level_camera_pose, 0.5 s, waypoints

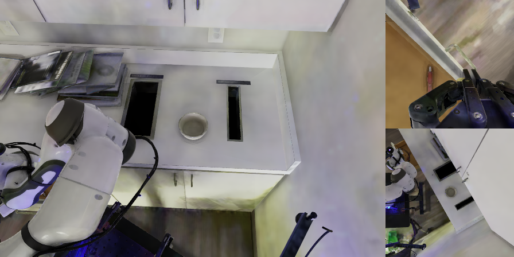R -688 1030 261, -20 97 -12, -68 -23 -70, 8. Camera 1008, 0 86 50, 100 0 0
R328758315480597488432477430008

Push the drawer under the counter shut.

R333764305481597486426476437000
